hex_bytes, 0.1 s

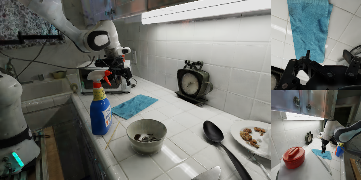R -83 281 819, 18 98 7, -78 10 61, 88. Camera 399, -2 36 93, 100 5 0

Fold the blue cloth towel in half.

8008008007FE809807007
